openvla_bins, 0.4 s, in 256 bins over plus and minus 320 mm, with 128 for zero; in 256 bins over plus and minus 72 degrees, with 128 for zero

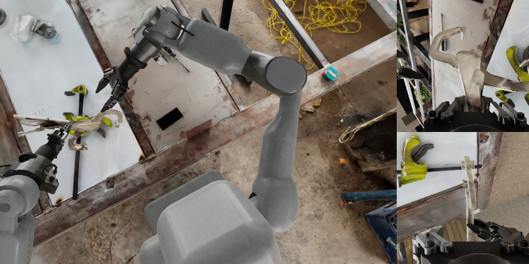R -306 -96 837, -70 63 33, 39 73 -56, 89. L -409 -20 860, 11 -60 79, -51 65 56, 29. Camera 1103, 0 -28 -96

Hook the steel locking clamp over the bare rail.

124 131 128 133 132 122 255 128 128 128 128 128 128 0
